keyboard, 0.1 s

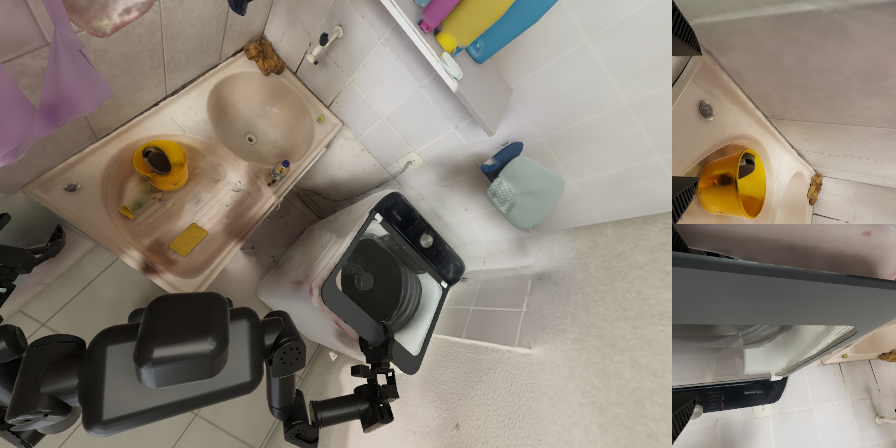R 641 888 -107, 10 36 93, 25 -91 33, 94. L -341 944 186, 17 25 95, 98 -4 -17, 94. Camera 1044, 46 85 24, 88 -48 0

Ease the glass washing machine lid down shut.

R> a5 f1 s5 k1
